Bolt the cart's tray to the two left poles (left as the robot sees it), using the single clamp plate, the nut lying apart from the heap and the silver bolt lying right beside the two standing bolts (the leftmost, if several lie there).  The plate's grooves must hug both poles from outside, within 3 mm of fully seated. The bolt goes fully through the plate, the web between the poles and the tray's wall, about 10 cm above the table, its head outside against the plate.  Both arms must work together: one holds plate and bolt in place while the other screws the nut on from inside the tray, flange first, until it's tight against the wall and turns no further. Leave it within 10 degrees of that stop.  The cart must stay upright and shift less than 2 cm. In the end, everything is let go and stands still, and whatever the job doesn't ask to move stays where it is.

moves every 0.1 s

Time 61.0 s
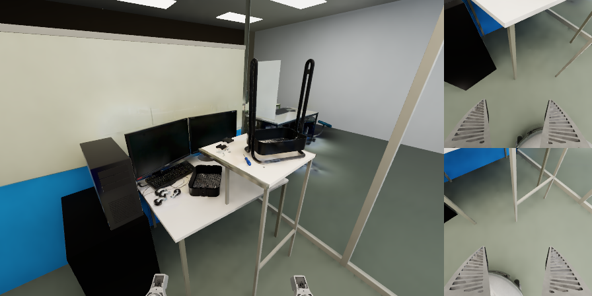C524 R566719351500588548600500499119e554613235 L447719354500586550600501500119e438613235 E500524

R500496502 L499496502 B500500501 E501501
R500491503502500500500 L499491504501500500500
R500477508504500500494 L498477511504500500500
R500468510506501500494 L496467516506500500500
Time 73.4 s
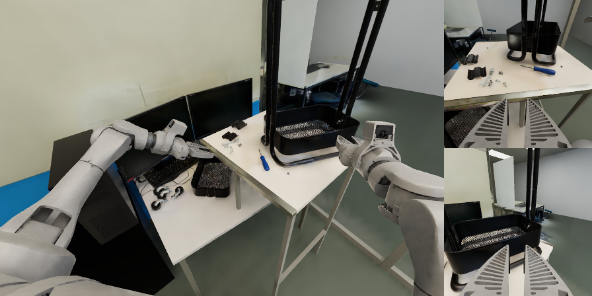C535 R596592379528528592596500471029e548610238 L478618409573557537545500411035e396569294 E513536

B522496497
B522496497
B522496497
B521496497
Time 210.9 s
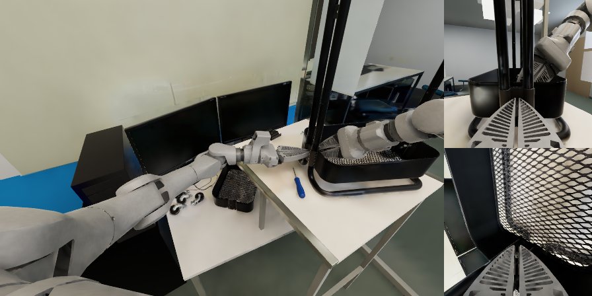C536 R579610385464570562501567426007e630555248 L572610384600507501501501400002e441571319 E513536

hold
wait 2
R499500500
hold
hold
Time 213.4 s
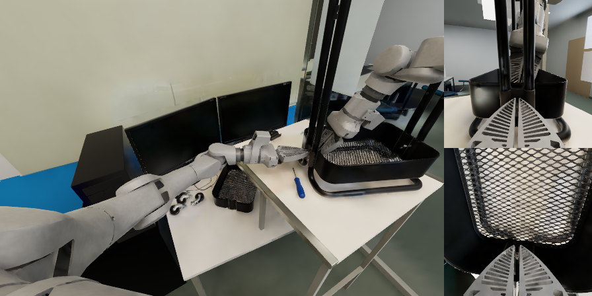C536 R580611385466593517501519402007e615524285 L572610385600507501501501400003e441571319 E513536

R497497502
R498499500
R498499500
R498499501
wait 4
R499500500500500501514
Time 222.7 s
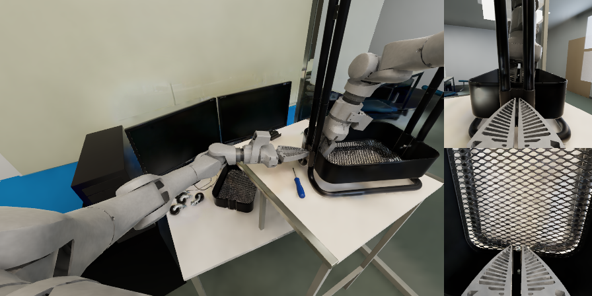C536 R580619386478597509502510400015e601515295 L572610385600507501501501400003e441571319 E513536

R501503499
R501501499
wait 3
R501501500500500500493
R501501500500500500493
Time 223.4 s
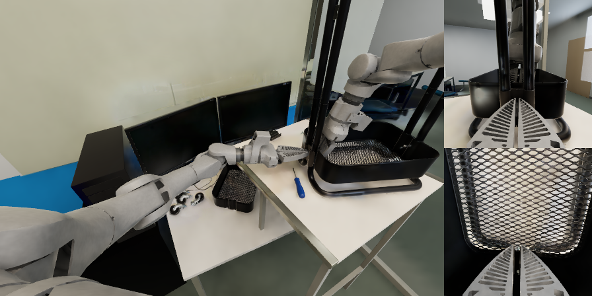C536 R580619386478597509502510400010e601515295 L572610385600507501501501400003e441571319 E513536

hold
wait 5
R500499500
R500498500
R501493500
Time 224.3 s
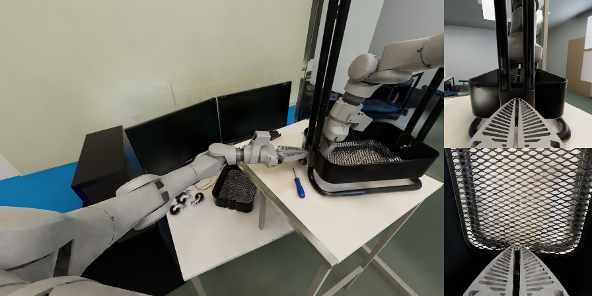C536 R580619386478597509502509400009e601515295 L572610385600507501501501400003e441571319 E513536

R503489500
R502491501
R501496501
hold
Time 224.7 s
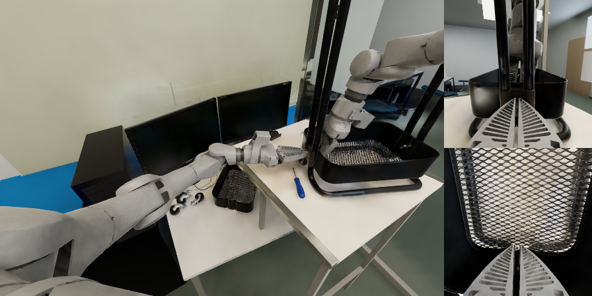C536 R581617386479597509502510400009e602514295 L572610385600507501501501400003e441571319 E513536

hold
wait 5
R500498501501500500500
R501497501502500500500
R503493500506500501500
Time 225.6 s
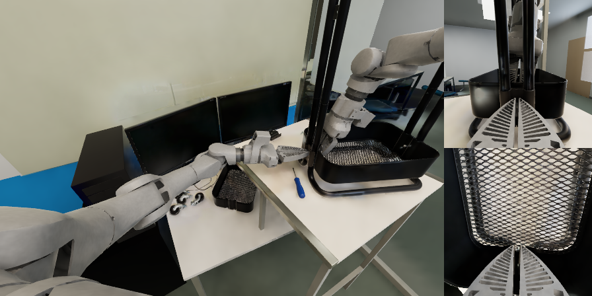C536 R580615386478597512502512401009e603511292 L572610385600507501501501400003e441571319 E513536

R505490499509500502500
R507482497513500503500
R507478497515500504500
R505475495516499504500
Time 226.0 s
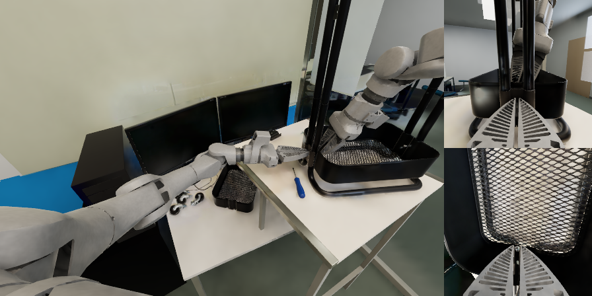C536 R583610385475592529502531405009e613501280 L572610385600507501501501400003e441571319 E513536

R505475493517499504500
R505474489517499504500
R504473487517499503500e533504445
R503472487517499503500e533516442
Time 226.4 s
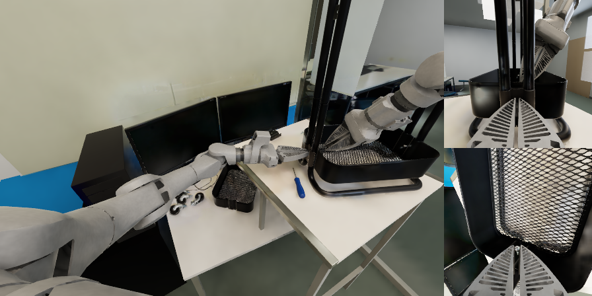C536 R586601380472582549503552415009e624497260 L572610385600507501501501400003e441571319 E513536

R507473488517500505500
R506478491514500504500
R500480495511500503500
R499486497507500502500e511528473
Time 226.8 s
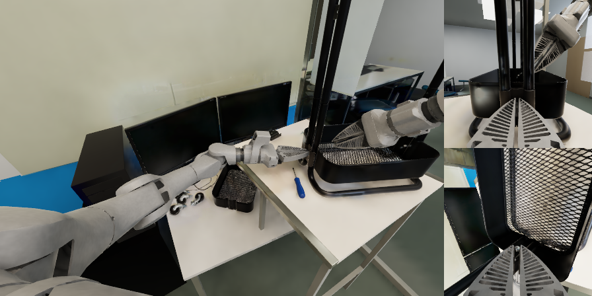C536 R588593376469572563502566425009e630503243 L572610385600507501501501400003e441571319 E513536

R500490498505500501500e510533478
R502497498503501502500
R501498498
hold
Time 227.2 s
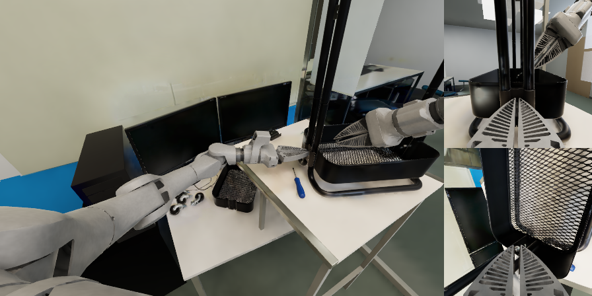C536 R589591375468569565501569428009e633511238 L572610385600507501501501400003e441571319 E513536

Re501510497
R499502499e501510498
R500504499
R500504499
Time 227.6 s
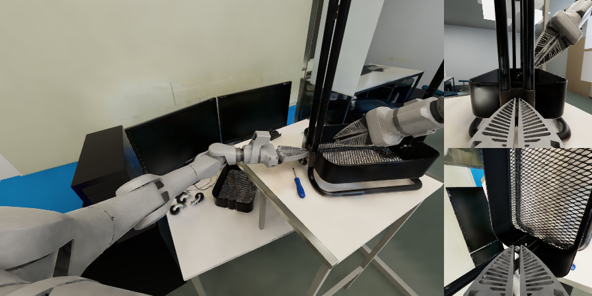C536 R589591375468568566501569428009e633513237 L572610385600507501501501400003e441571319 E513536

R500503500
R500503500
hold
hold
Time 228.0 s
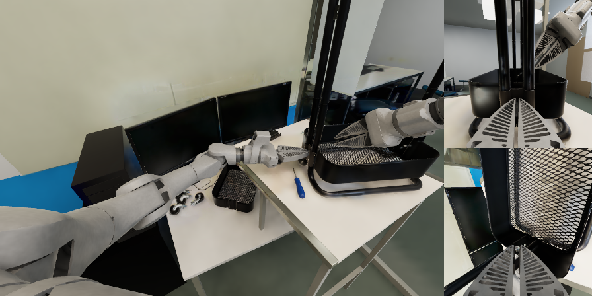C536 R589591375468569565501569428009e633514237 L572610385600507501501501400003e441571319 E513536

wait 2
Re502516496
Re502530494
R501505497e502537493
R501505498e501539493
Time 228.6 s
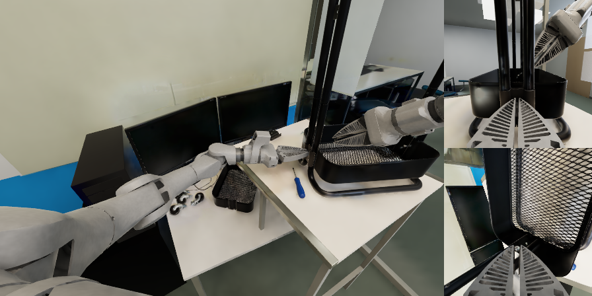C536 R587590376467568566502570429009e633522236 L572610385600507501501501400003e441571319 E513536

R504504498e500543494
R508509495e500540493
R514515491497503499500
R516513492498503498500
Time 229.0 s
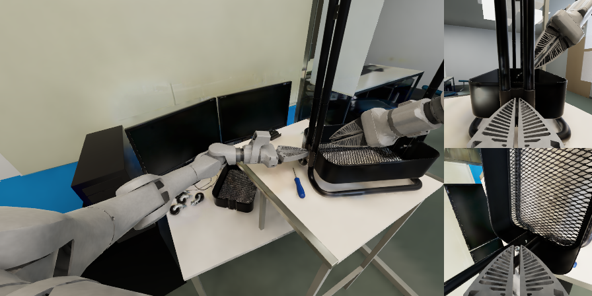C536 R586592375467568565501569428009e633530236 L572610385600507501501501400003e441571319 E513536

R513501498
R509498500
R506496501
R504492504
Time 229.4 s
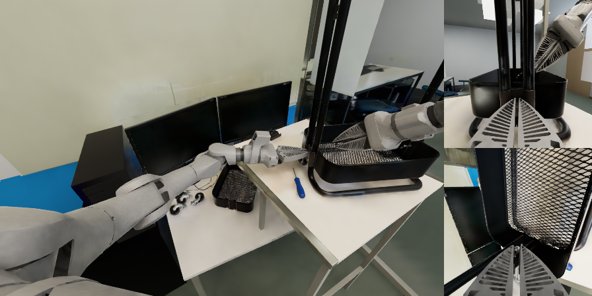C536 R588593374468569565501569427009e633533235 L572610385600507501501501400003e441571319 E513536

R502491504
R502495503
R501496502
R501497502
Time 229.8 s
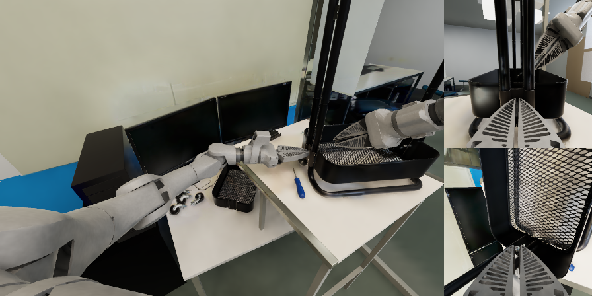C536 R588592375468569566501569428009e633533235 L572610385600507501501501400003e441571319 E513536

R501498501
hold
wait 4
R499500502499499501500
R499500503499498502500
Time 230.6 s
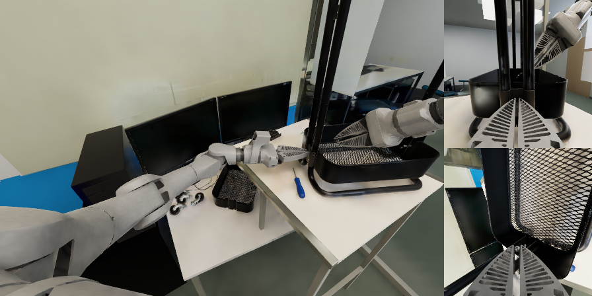C536 R589591375468569565501569428009e633532235 L572610385600507501501501400003e441571319 E513536

R498500503499498502500
R498501503499498502500
R498500503
R498500502499498502500e500488506
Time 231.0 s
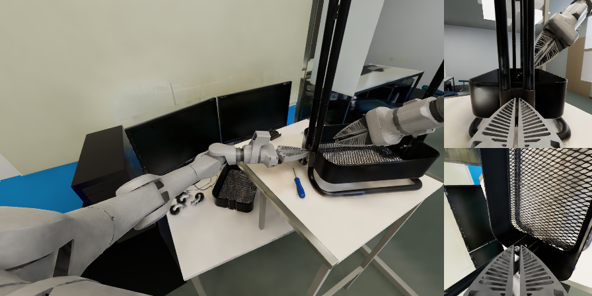C536 R589593376465569563501568426009e634531237 L572610385600507501501501400003e441571319 E513536

R498500502499498502500e500486507
R500487509502498501500
R498491507501498502500
R498498504
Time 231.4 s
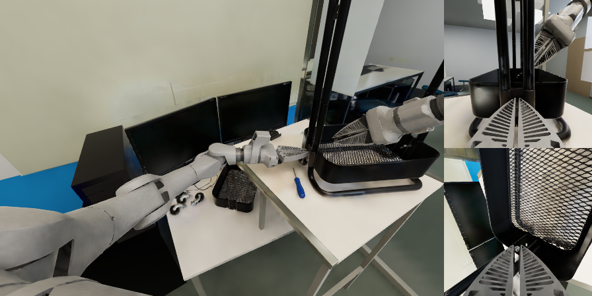C536 R589592377462569562501568426009e634527239 L572610385600507501501501400003e441571319 E513536

R498500503499499502500e500487507
R498499503e499484508
R500490507501498501500
R498492506
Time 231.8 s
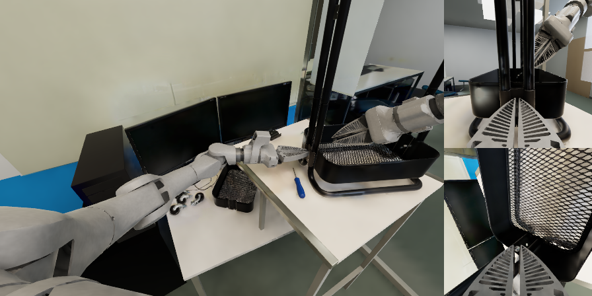C536 R589592378460568561501567426009e633523242 L572610385600507501501501400003e441571319 E513536

R499498503500498501500
R498499501e499491505
Re499492503
R499494503
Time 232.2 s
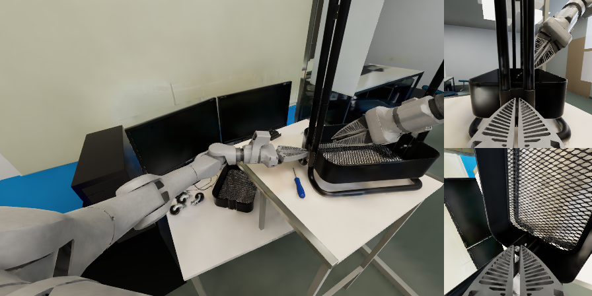C536 R589592379459569560502566425009e633521243 L572610385600507501501501400003e441571319 E513536

R499495503
hold
hold
hold
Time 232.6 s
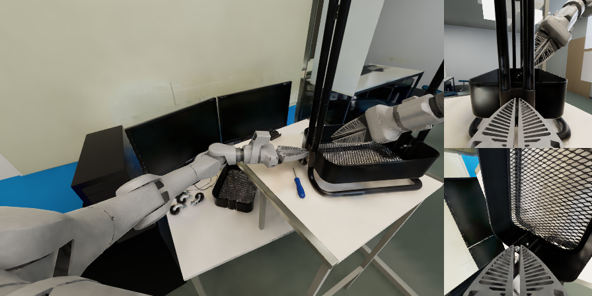C536 R588592379458568560502567425009e633522243 L572610385600507501501501400003e441571319 E513536

Re501514499
Re501529497
R503512495497502501500e501538496
R504516493497502501500e501538497
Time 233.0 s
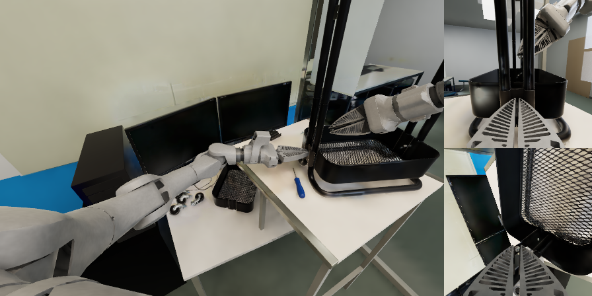C536 R586584383457565563502570429009e633529244 L572610385600507501501501400003e441571319 E513536

R508528487495502499500e500537495
R514530484494502498500e500534493
R514525485494502498500
R512520488496502498500
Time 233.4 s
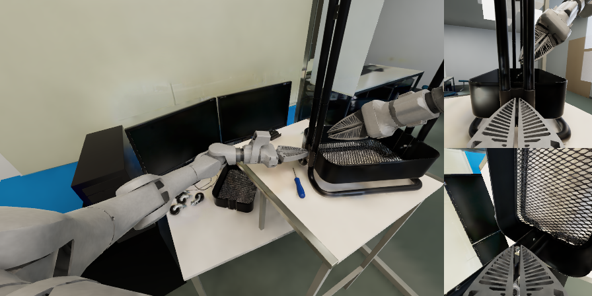C536 R585588381456566561501568427009e633535244 L572610385600507501501501400003e441571319 E513536

R512513491497502498500e500520494
R512510492498502499500e500519495
R508520489496501499500
R506516492497501499500
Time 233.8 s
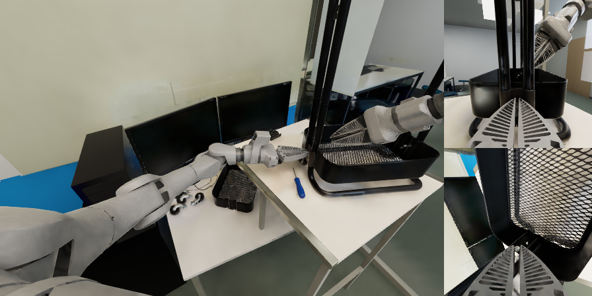C536 R588593379458568559501566425009e633539243 L572610385600507501501501400003e441571319 E513536

R503496501
R503493503
R502497501
R501496502
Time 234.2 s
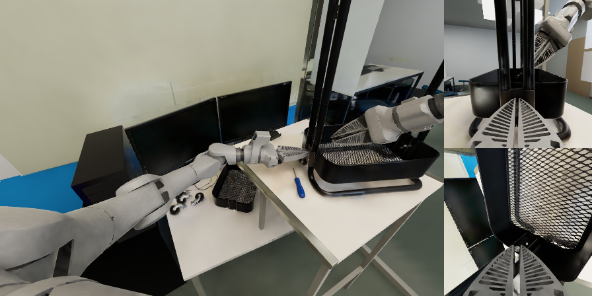C536 R588592379458568560501566425009e633539242 L572610385600507501501501400003e441571319 E513536

R501496502
R500497501
hold
hold
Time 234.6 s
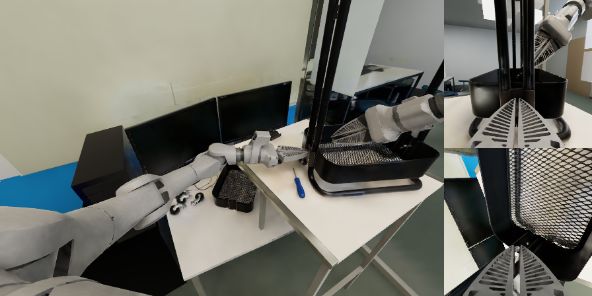C536 R588592379458568560501567425009e633540242 L572610385600507501501501400003e441571319 E513536

hold
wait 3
Re499510503
Re498521504
R499521492496500501500e496530503
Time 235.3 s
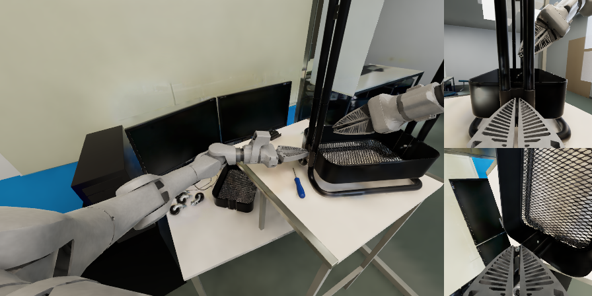C536 R589584382459565564502570429009e633543243 L572610385600507501501501400003e441571319 E513536

R498530489494500501500e493536504
R499529489494500501500e490541505
R500527488494500501500e486547506
R501524489495500501500e482554508
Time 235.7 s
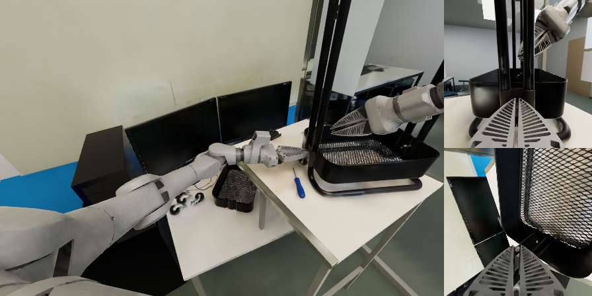C536 R587585382459566563503570429009e631551246 L572610385600507501501501400003e441571319 E513536

R503525488495501502500e478558509
R505525487495502502500e481549504
R508526486494503503500e486538499
R508526486494503503500
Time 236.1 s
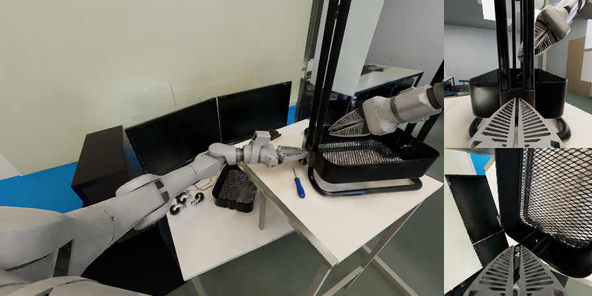C536 R586587382458567562504569428009e627561249 L572610385600507501501501400003e441571319 E513536

R508522488495502502500
R510515490496502501500
R511513490497502501500
R511511491497503501500
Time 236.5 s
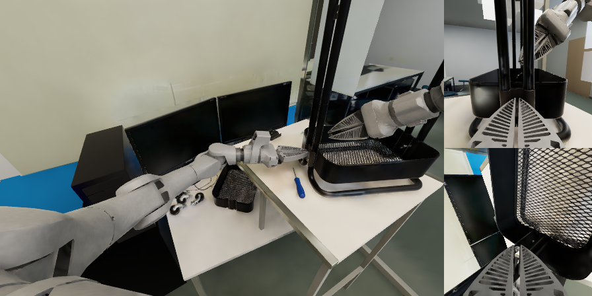C536 R586589381458567561504568427009e627562249 L572610385600507501501501400003e441571319 E513536

R510511491497502502500
R507511492498502502500
R505507495
R502505496
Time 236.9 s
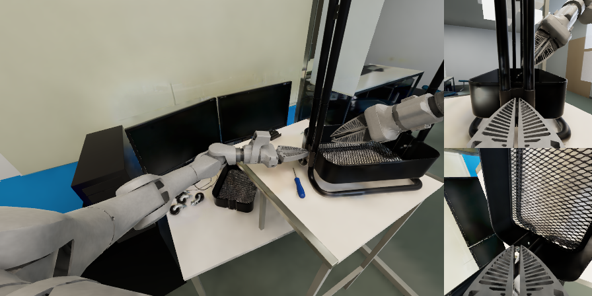C536 R588591379458568560502567426009e627564247 L572610385600507501501501400003e441571319 E513536

R502501499
hold
hold
hold
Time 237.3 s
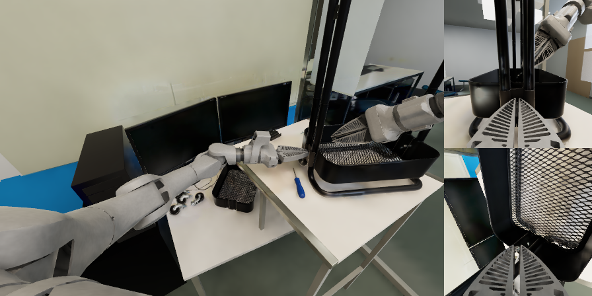C536 R588591379458568560501567426009e627564247 L572610385600507501501501400003e441571319 E513536

hold
hold
R500500498499500501500
R501499496499501503500
R503499489499504507500e511483478
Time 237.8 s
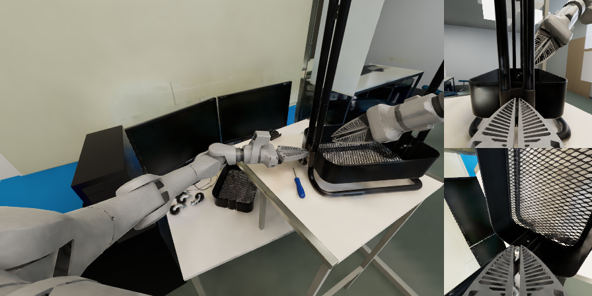C536 R588590378456566561497566425009e627562245 L572610385600507501501501400003e441571319 E513536

R504501483498506510500e514475467
R510504475496508512500
R509504471496509515500
R508511467495509516500
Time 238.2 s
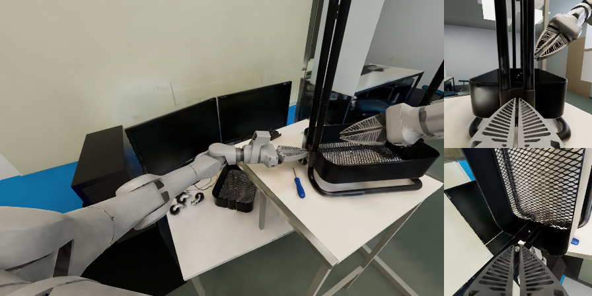C536 R590584371451557566477564427009e631554230 L572610385600507501501501400003e441571319 E513536

R504519462493509517500
R504523458492510521500e481552459
R506526453490512525500e476559455
R508528459491512523500
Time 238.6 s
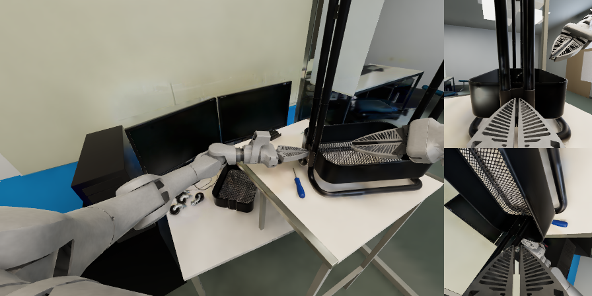C536 R592586358446547569452550428009e625566216 L572610385600507501501501400003e441571319 E513536

R504519468494510520500
R505515473496510520500
R507516475496510519500e482513464
R508516477496510519500e484506465
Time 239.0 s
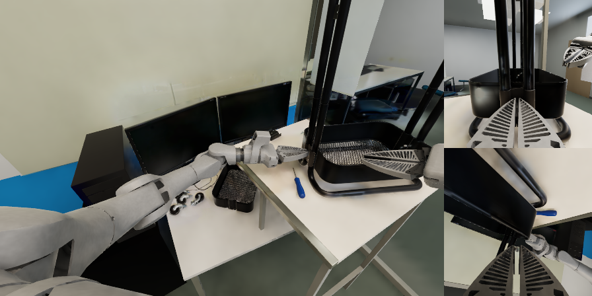C536 R595591347444536575431530434009e617575202 L572610385600507501501501400003e441571319 E513536

R507518476496509518500
R508515476497509518500
R509512477498510518500
R508519481498508515500e482504475
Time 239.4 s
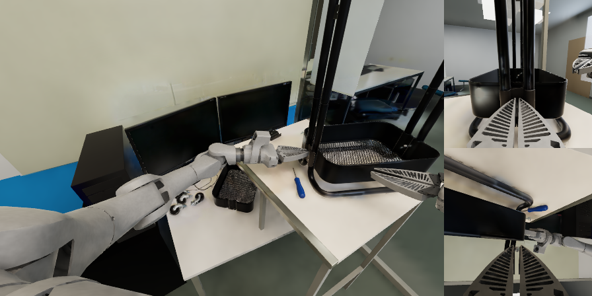C536 R597596339446526580419511442009e609579192 L572610385600507501501501400003e441571319 E513536

R507526485498507512500e486501480
R505538491498504507500
R503544496499502503500
R504542500
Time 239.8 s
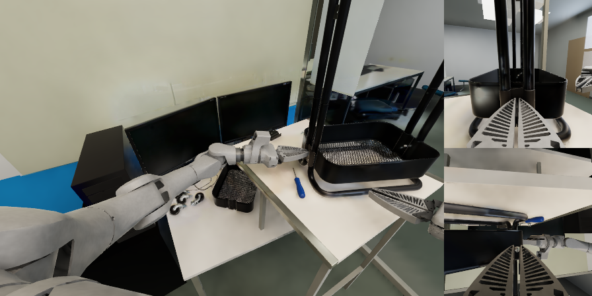C536 R598613334448522582415499447009e604582188 L572610385600507501501501400003e441571319 E513536

R503538502
R503531503e500506509
R503525503e503503509
R503518502
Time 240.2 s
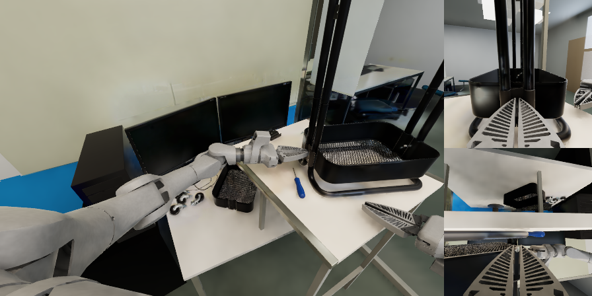C536 R598627334448522583415499447009e603585191 L572610385600507501501501400003e441571319 E513536

R503512503
R501508503
R500505502e506496503
R500503501e509493502
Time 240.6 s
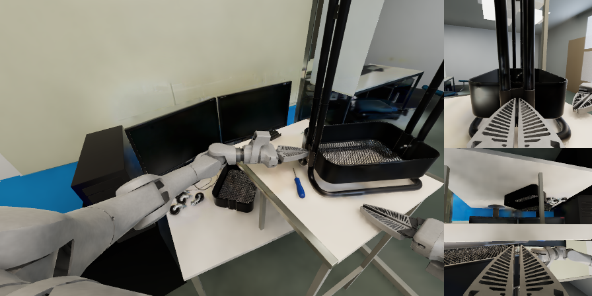C536 R599630335448521583415500447009e603586192 L572610385600507501501501400003e441571319 E513536

R501502500
hold
hold
hold
hold
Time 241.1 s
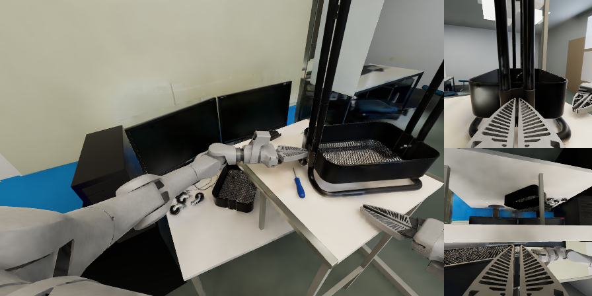C536 R599630335448521583415500447009e604585192 L572610385600507501501501400003e441571319 E513536

hold
hold
R500502500
R500503500
R500502501
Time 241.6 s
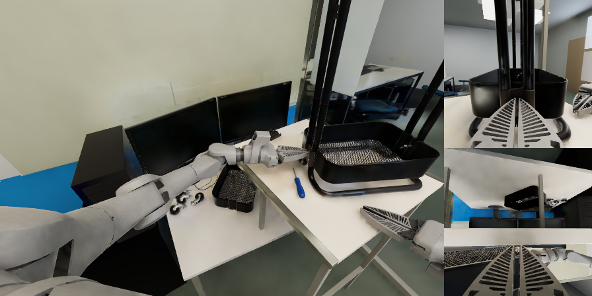C536 R599631334448522583415500447009e604585192 L572610385600507501501501400003e441571319 E513536

R500501502
R500501502
R500501501e507495503
R499502501e508494503
